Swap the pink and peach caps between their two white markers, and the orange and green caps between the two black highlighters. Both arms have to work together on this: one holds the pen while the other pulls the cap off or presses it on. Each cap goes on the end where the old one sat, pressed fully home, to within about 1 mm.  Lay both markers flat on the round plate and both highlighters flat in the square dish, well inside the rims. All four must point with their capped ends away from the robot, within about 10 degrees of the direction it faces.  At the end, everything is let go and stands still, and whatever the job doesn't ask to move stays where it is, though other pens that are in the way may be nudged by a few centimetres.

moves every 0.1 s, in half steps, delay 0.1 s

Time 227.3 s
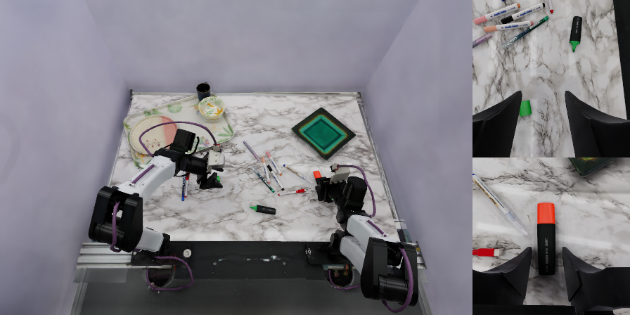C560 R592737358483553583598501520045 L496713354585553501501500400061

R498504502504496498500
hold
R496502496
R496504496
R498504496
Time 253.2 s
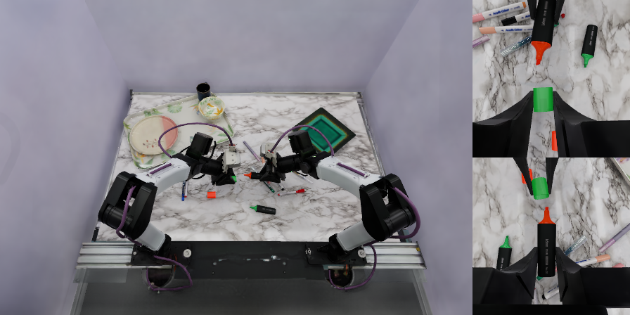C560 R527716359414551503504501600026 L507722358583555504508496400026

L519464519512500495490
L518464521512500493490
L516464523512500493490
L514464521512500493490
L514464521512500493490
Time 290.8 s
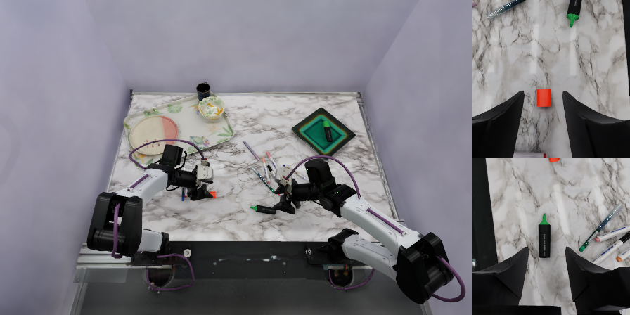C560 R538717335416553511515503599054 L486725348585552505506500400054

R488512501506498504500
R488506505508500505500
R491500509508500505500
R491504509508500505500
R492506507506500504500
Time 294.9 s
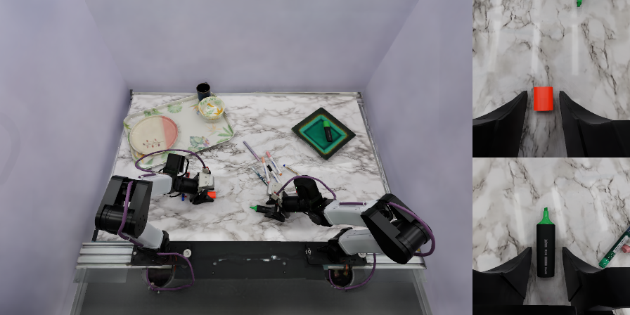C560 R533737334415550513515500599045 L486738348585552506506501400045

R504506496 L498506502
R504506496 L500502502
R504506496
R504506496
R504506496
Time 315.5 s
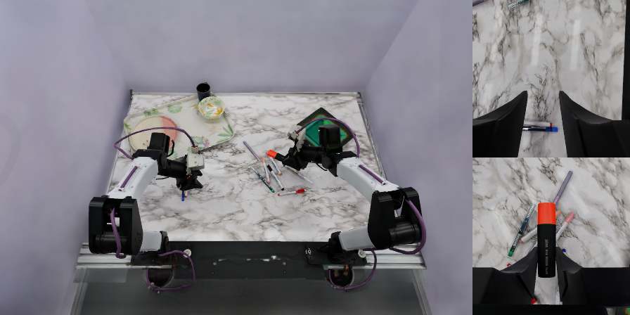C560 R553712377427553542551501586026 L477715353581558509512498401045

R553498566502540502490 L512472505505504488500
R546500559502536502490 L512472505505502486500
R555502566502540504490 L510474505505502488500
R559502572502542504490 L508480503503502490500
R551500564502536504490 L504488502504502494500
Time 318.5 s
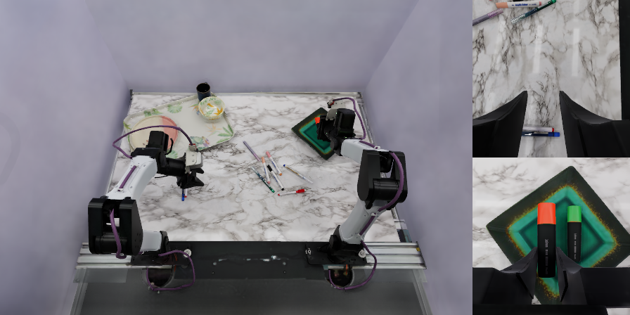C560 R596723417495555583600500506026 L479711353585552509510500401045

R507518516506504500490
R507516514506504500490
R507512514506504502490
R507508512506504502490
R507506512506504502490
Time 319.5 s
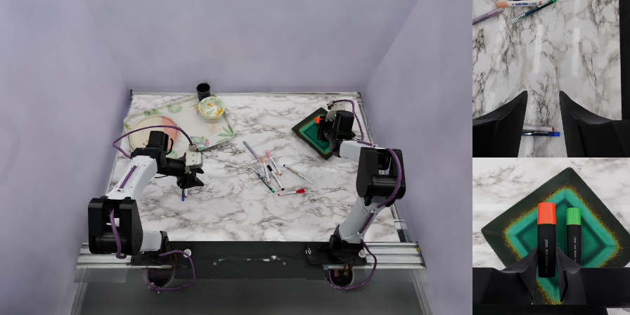C560 R597725418496553585600500505026 L479711353585552509510500401045

R500498502
hold
hold
hold
hold
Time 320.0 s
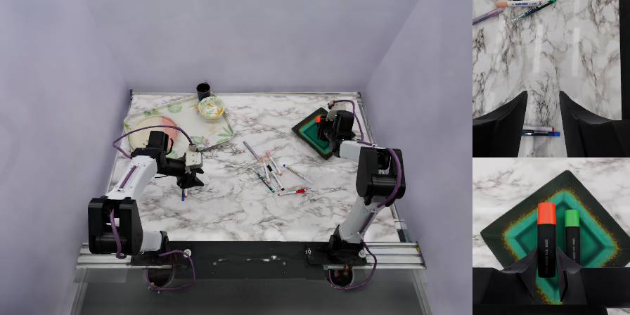C560 R597725419497551586600500504026 L479711353585552509510500401045

R500510498
R500516498
R500536500
R500548500
R500552502
R500548504
R501524508
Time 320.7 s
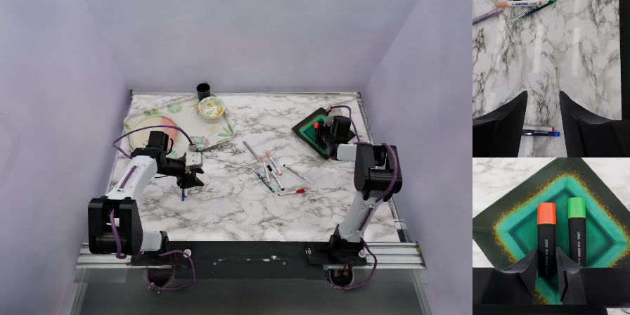C560 R597734418497554584600500504026 L479711353585552509510500401045

R501512508
R500512500
R500512496
R500514494
R500514494
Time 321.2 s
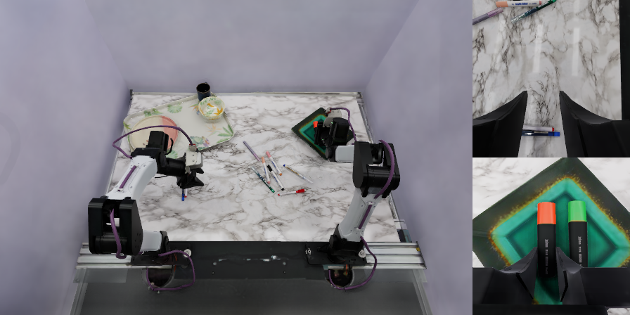C560 R597735420497550586600500504026 L479711353585552509510500401045

R500512494494498498514
R500512494494498498514
R500512494494498498513
R500510494
R500508494
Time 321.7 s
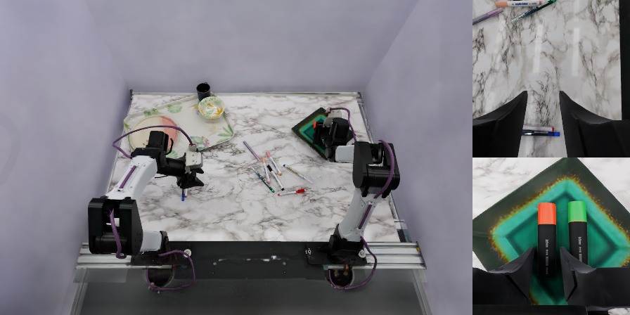C560 R597735420497550587600500504038 L479711353585552509510500401045

R500504494
R500496494
R500488494
R500472494
R500456494
R500432494
R500408500
R494384502
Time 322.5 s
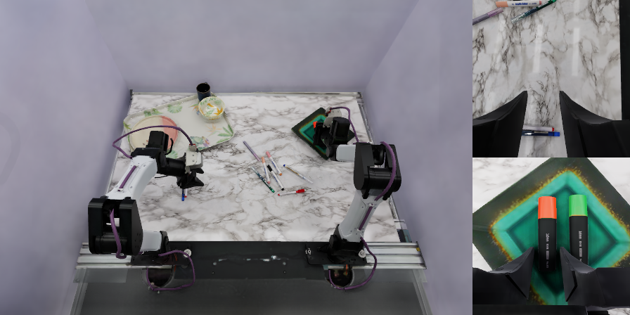C560 R597734417496555583600500504038 L479711353585552509510500401045

R486364507512496499500
R466370495514492499500
R447384482512488499500
R426412469510482499500
R411434461508478499500
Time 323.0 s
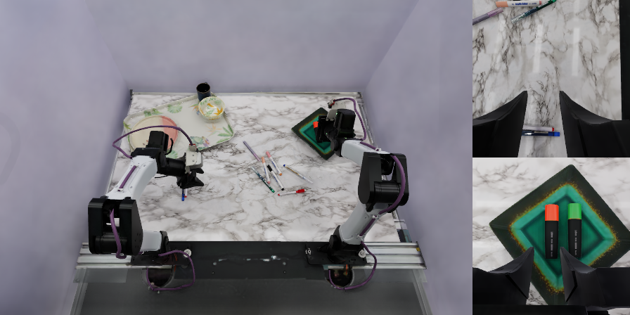C560 R594720415494555583600500507038 L479711353585552509510500401045

R412454454506480500500
R416470446504480500500
R416472448506480500500
R416468448508482499500
R437464465510486501500
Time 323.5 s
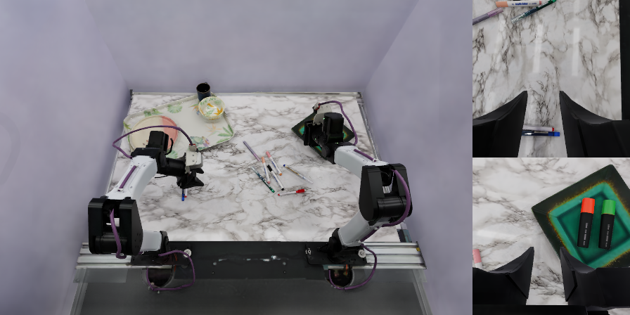C560 R578717406483556581598500520038 L479711353585552509510500401045

R439464466510488501500
R437466463508488503500
R422468454508484503500
R433466463508486503500
R437466465508488503500
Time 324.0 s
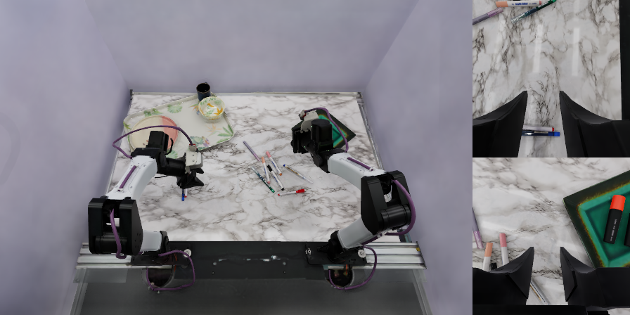C560 R565717398474556579595499531038 L479711353585552509510500401045

R439472462508490503500
R428476453506486504500
R422484450506484506500
R433488459508488505500
R452488472508494505500
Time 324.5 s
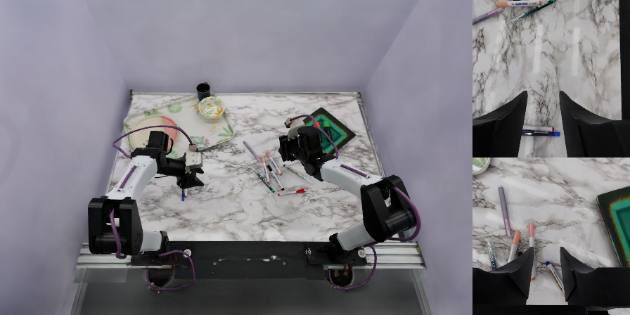C560 R552718389466557575591499541038 L479711353585552509510500401045

R465492487511496507500
R472490500515498509500
R476494504515500509500
R478492506513500507500
R481490509513500507500
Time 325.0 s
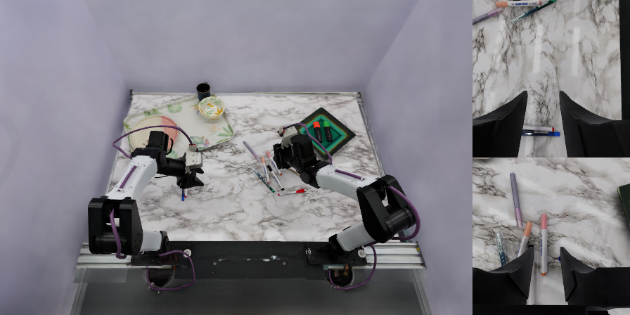C560 R548723384464557574589498545038 L479711353585552509510500401045

R483488511513500509500
R485492511511500509500
R487494509511500507500
R487490509511500507500
R487488509511500507500
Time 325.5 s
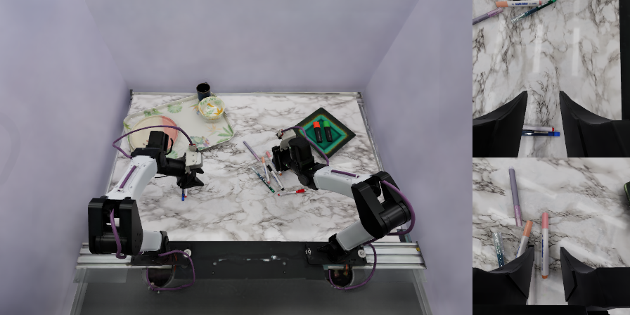C560 R547726384464557574589498545038 L479711353585552509510500401045

R485488509511500507500
R485484509511500507500
R487482509511500507500
R487478509511500507500
R487476509511500507500
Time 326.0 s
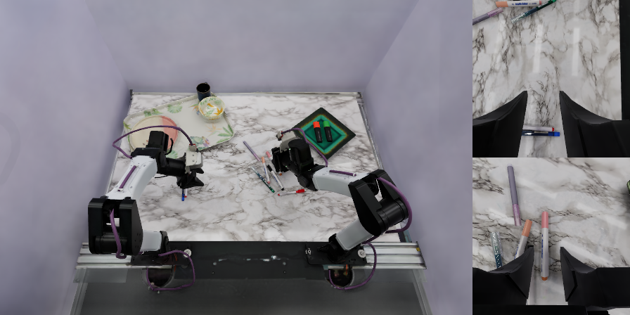C560 R547728384464556574589498545038 L479711353585552509510500401045

R486478507509500507500
R486478507508500505500
R488482505506500506500
R492484505506500504500
R496488504
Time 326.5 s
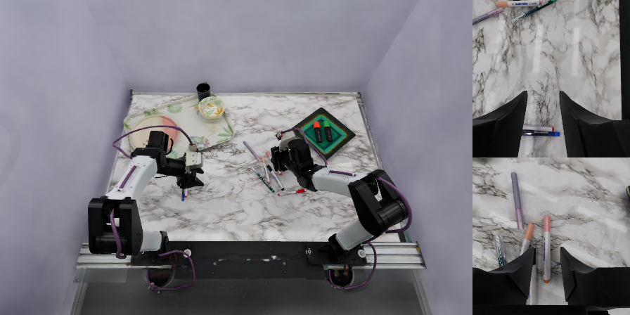C560 R546726385463554576589499545038 L479711353585552509510500401045

R498490502
R500494500
R500496500
R500496500
R500496500
R500496500
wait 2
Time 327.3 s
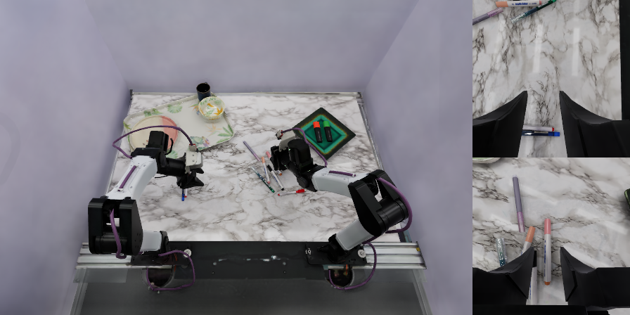C560 R545725386463552577590499544038 L479711353585552509510500401045

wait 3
R502508498
R504518496
R504536494500500500488
R504548496500500500488
R502552500500500500491
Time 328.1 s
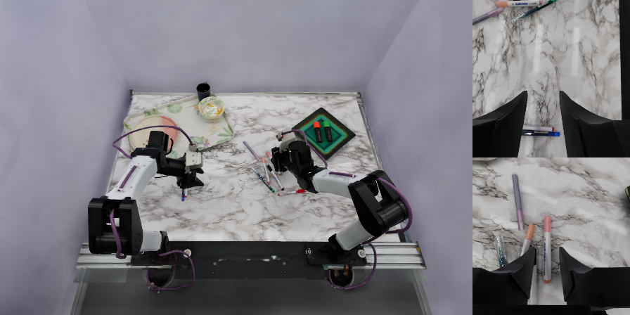C560 R546727385463552577590499544031 L479711353585552509510500401045

R500550502
R500540504
R498530506
R498528506
R500528504
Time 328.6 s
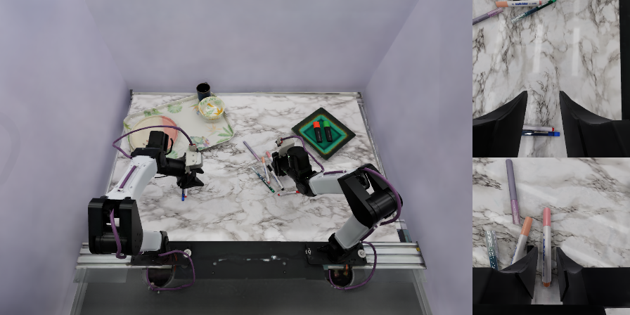C560 R546734384463552577590499544027 L479711353585552509510500401045

R500526502
R500528502
R500530502
R500526502
R502522500
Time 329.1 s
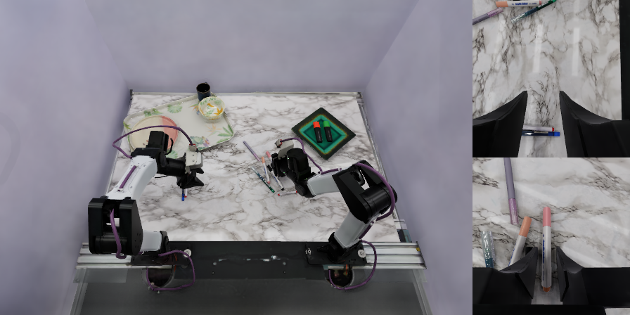C560 R546737384462551577590499544027 L479711353585552509510500401045

R502516500
R502514500
R502516498
R502516498
R504514498
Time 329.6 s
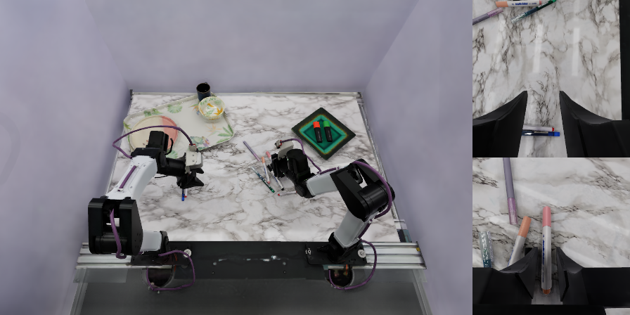C560 R546737385462550578590499544027 L479711353585552509510500401045

R504514496
R504514494
R506512494494500496500
R505512492494500496500
R505512492494500496500
R505512492494500496500
R506512494494500498500
R503508492494500498500 L510502501
R503504492494500498500 L520504501
R501504492 L546508503500504500500
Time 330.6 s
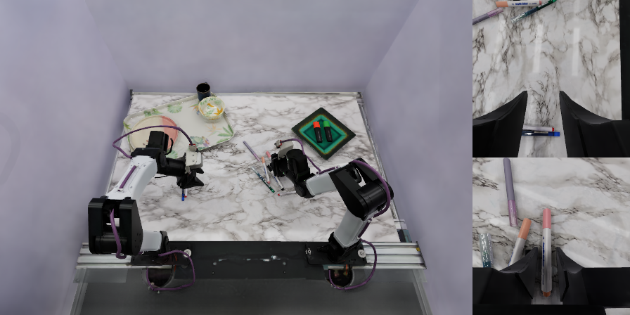C560 R546737385462550578590499544027 L479712353585552509511500401045

R503504492 L571510505500506502500
R501504492494500498473 L587514510502508502500
R501504492494500498473 L592516517502506502500
R501504492496500498484 L584516524504502500500
R502500494496500498489 L584520528502500500500
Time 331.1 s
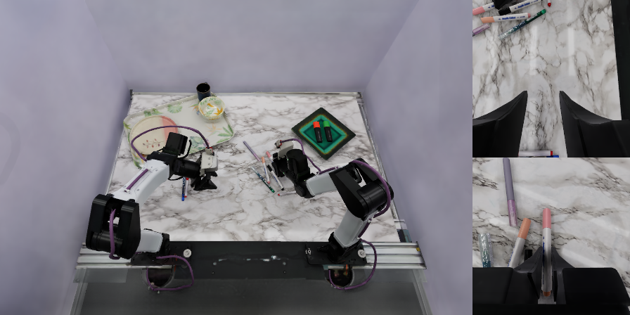C560 R546737385462550578590499544012 L492714351585552502502499400045

R502496494496500498489 L584522526502500500500
R504484494496500498489 L570516525
R502472496 L556512524504498502500
R500450500 L534502526504496500500
R496426506 L522498522504496500500
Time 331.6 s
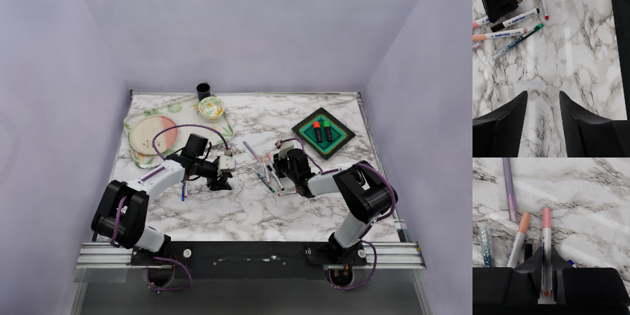C560 R547737383464555575590499544012 L505718352585553498499498400045

R491404513506498504490 L516496521506496500500
R483382519511498507490 L513492519506498500500
R474374522517490509490 L513494517506498500500
R469378518517484511490 L513494515506498500500
R462402505517472511490 L513492515506498500500
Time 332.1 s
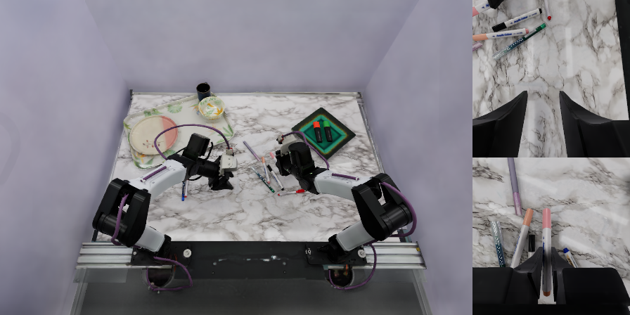C560 R548726380464559572589499546012 L506719353585553499500498400045

R458420495517460511490 L509492513
R449434488519450511490 L505494510
R445436486521444510490 L500498504
R441438484523440512490
R438438481523438514490
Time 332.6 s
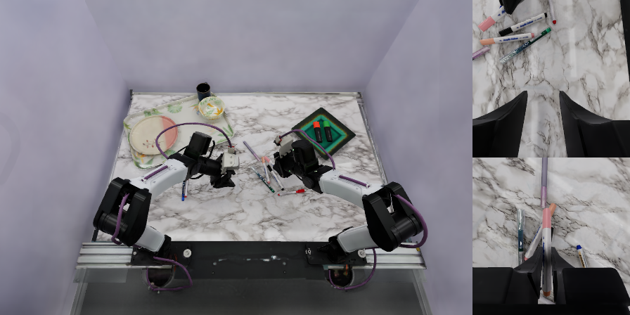C560 R543724373448562559577503564012 L507717355585553501501501400045

R438438481525436514490
R438438479525436516490
R438436479525436516490
R438436481525436518490
R439436483525436518490
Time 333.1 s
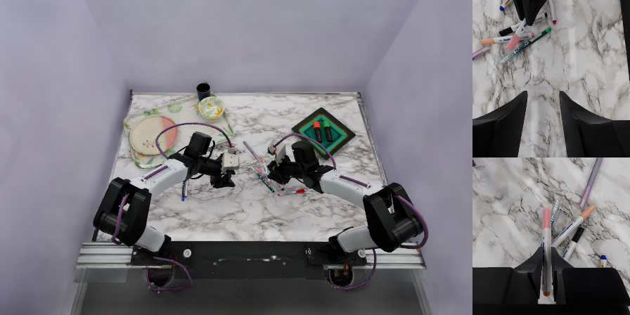C560 R536725364430561537552508585012 L507717355585553501501501400045

R439438485525436518490
R447446494523450516490
R451452494523454514490
R456456495521458514490
R456454497521460516490
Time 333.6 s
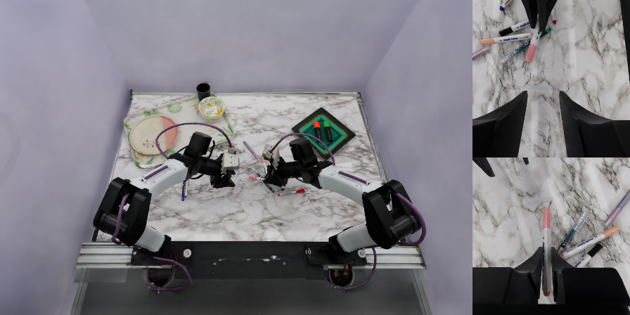C560 R531722357420559515525509596012 L507717355585553501501501400045

R456454503521466516490
R458456503521468516490
R458456503521470516490
R456456505521470516490
R458456507519474517490
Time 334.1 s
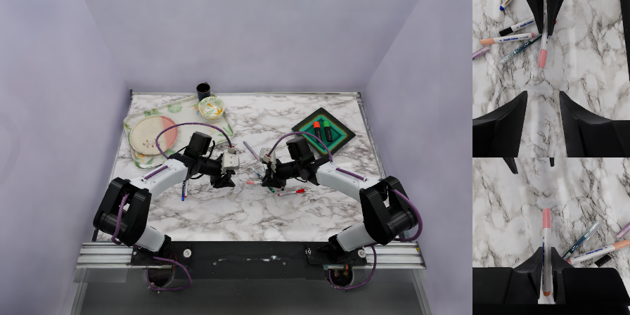C560 R529722354418558505512509599012 L507717355585553501501501400045

R461456509519476517490
R463458511519478517490
R465458513519480517490
R465458517519484517490
R467458520519486517490
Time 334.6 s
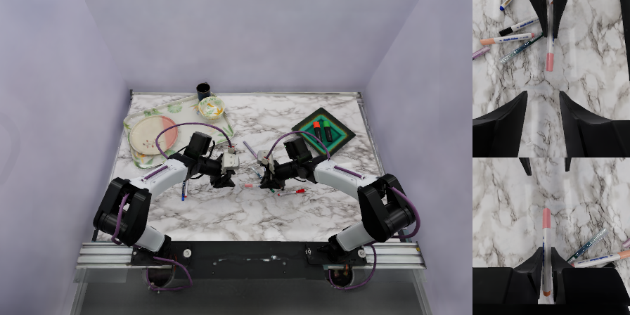C560 R528722352418557498504510599012 L507717355585553501501501400045

R468458522519488517490
R468458522519490517490
R468458522519490517490
R472462522517492515490
R477470520515494513490
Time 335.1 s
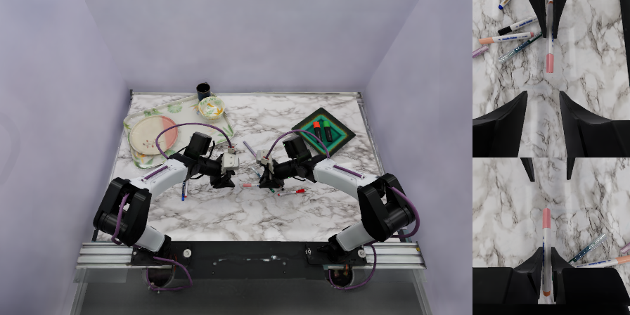C560 R526720352417555496500507600012 L507718355585553501501500400045

R487482515511498509490
R493492509506500504490
R498498504
hold
hold
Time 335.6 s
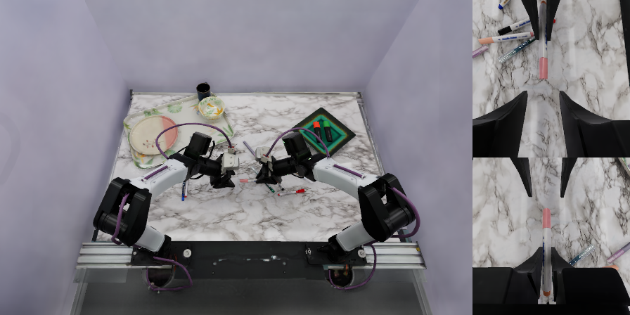C560 R523717355414551498498501600012 L507718355585553501501500400045

R504502500
R504504500
R504504500
R502502500
R502504500
R502502500
R502502500
R502502500 L506500502
L512500501
L526500502
L538502503
L537502507
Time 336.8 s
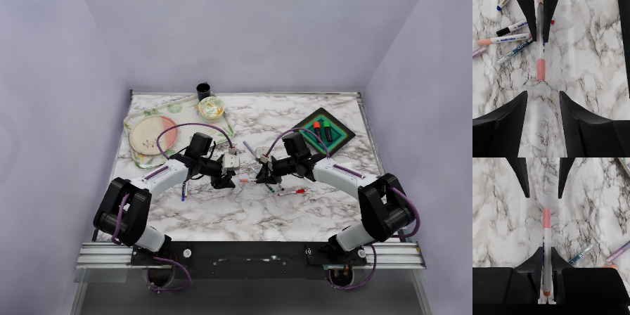C560 R523717355414552498498501600012 L508718354585553500500499400045

L533502514
L530498520504494500500
L530496522504494500500
L532494522506496500500
L528494522506494500500
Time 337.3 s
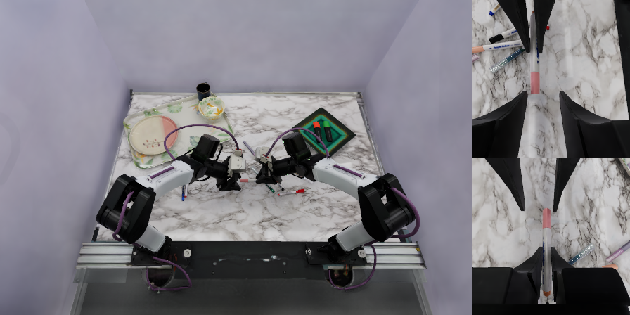C560 R523717355414552498498501600012 L513719352584554498499498400045

L530490524508494497500
L530486526508494497500
L526488526508496497500
L520488525506496498500
L518486525506496498500
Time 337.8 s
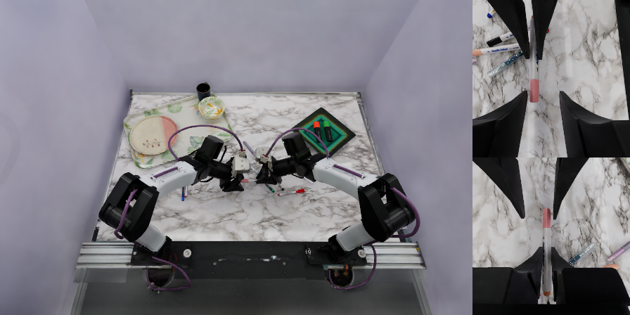C560 R523717355415552498499502600012 L515720352584554498500497400045

L516484525508496497500
L516484525508496497500
L516486523508496497500
L513488519506498498500
L509494513
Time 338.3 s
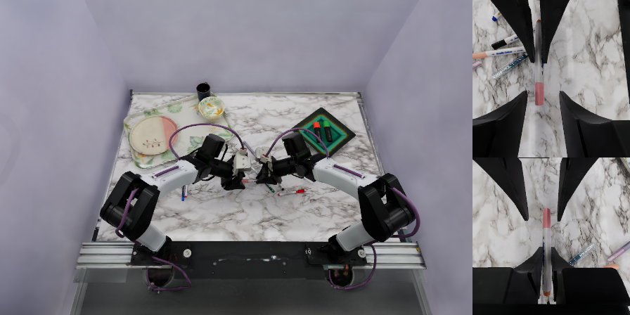C560 R523717355415552498499502600012 L516719354585553500501499400045

L503498508
hold
hold
hold
L498500498500500500460
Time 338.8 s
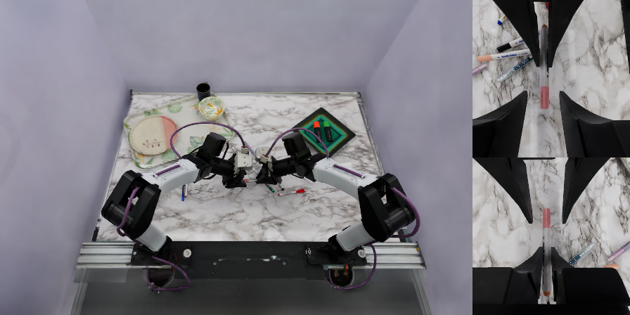C560 R523717355415552498499502600012 L517718355585553501501500400045

L498500498500500500460
L500500498500500500467
L498500500502500500489
L498500500502500500489
L498500500502500500489
R502500500 L498500500500498502490
hold
R504500500 L496500500
R504500500500502500490 L494500500
R506500500 L494500500500496504490
R506500500498502498490 L492500501
R508500499 L492500501498494504490
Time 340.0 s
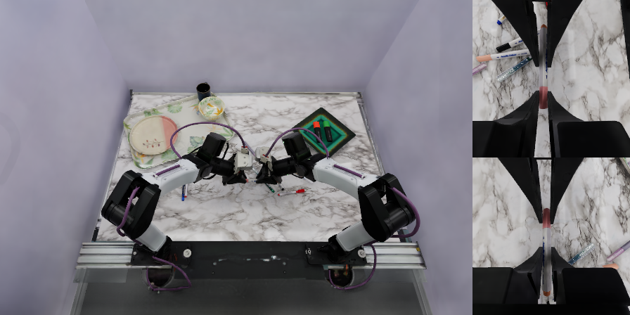C560 R523717355415552498499501600012 L517718355585553501501500400011

R508500499 L490500499498494504490
R508500499498504496490 L490500499498494504490
R510500499 L488500499498496504490
R510500499498504496490 L488502499496496506490
R512502499496504496490 L486504499496494506490
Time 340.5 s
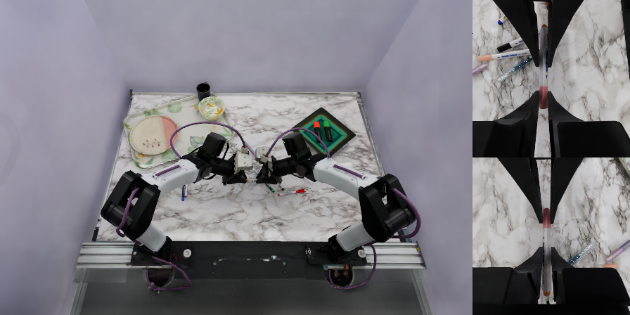C560 R523717355415552499499501600012 L517718355585553501502500400011

R510504499496504494490 L484504499496494506490
R510504499496504494490 L482504501496494506490
R510504499496504494490 L482506499495494508490
R512506499496504494490 L480506499495492508490
R512506501496506494490 L478506500493492511490
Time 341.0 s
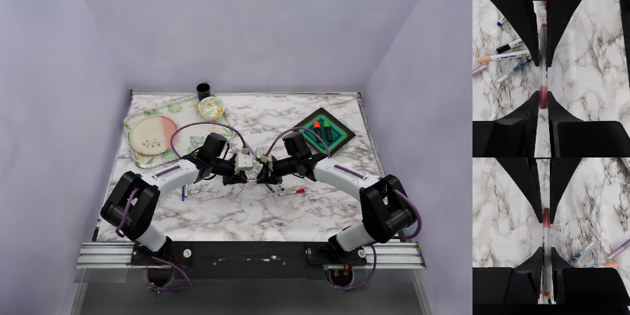C560 R524716354415553498499502600012 L518718355585553501501500400011

R514506501495506492490 L476506500493492511490
R516506501495506492490 L474508500493492511490
R516508501495508490490 L474510498491490513490
R516510501495506492490 L474510498491490513490
R516512501495506492490 L474512500491490513490
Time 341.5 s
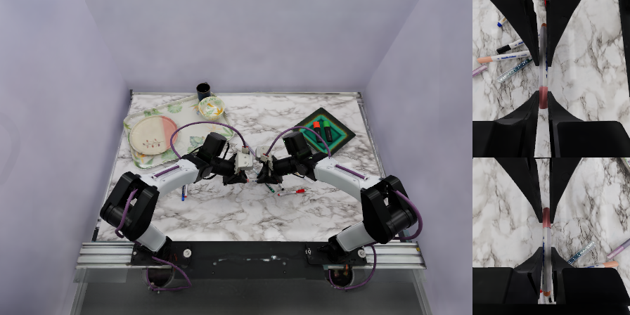C560 R524715354415553498500502600012 L518717355585553501501500400011

R516512501495506492490 L474514500491490513490
R516514501495506492490 L474514498491490513490
R514514501495506492490 L474514500493492511490
R510510503498506494490 L480510499495494508490
R498500504 L498498496
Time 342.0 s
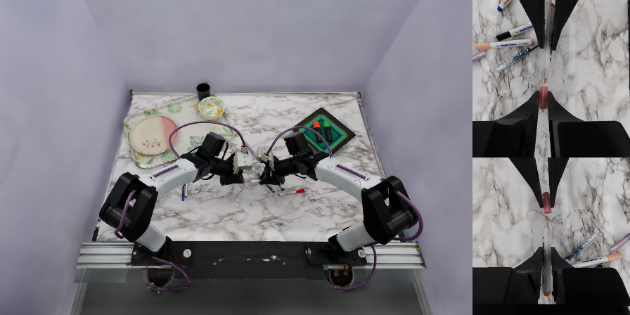C560 R527717354418557499503506600012 L513720356580559504507497400011

R490494505504498506490 L512490493502506494490
R490492505506496506490 L516486495503506492490
R490492503506496506490 L516486497503506492490
R490494505504496506490 L514488497501506492490
R492494505504498506490 L514490495501506492490
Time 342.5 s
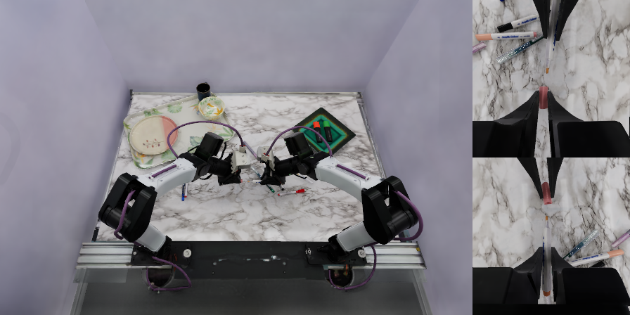C560 R527718354419558500504506600012 L512720356579561505509496400011

R494494502504498504490 L514492495502506494490
R494496498 L510494495502504494490
R498500496 L506498496
R498500496
R500502494 L500504496
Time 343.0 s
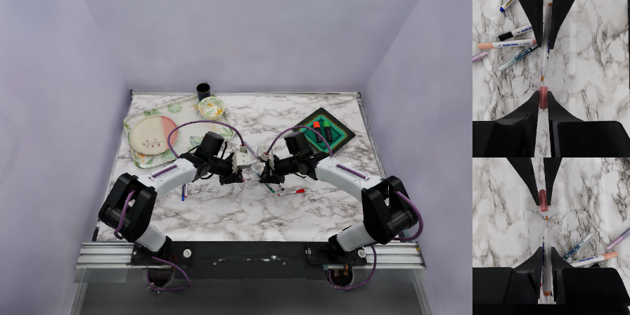C560 R527717355418557501504504600012 L514718356582558504506498400011

R500502496 L498506496
R502502496 L496506496
R502502496 L496506496
R502502496 L496506496
R502504496 L498504498
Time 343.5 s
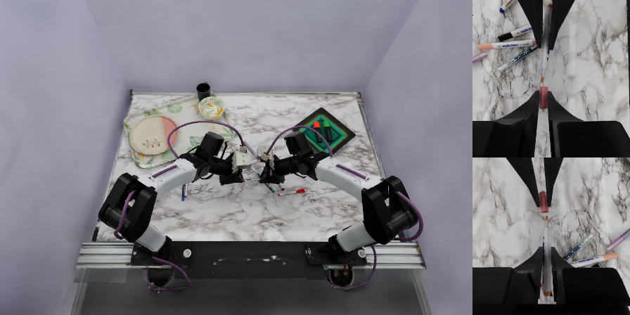C560 R526717355417556501504504600012 L514718355582557504506497400011

R502504496
R502504496
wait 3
R504502498 L494500500
R508502497 L488500501
R512502499498508500490 L476500506500494502490
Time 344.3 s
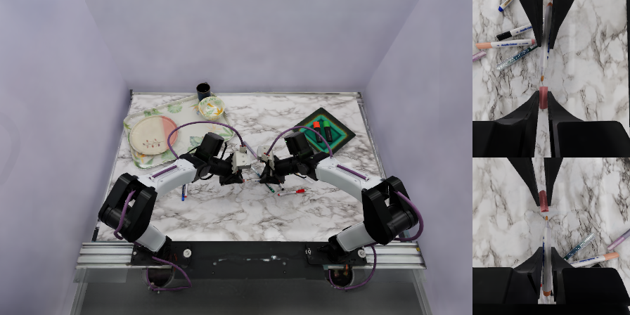C560 R527717355417556501504504600012 L514719355582557504507497400011

R514500501500514500490 L467502511500488502490
R512500503500526502490 L459504521498478502490
R507496512502536502490 L453504536498468500490
R497494520504550502490 L456502551500456500490
R486492525504558502490 L459500565504446500490
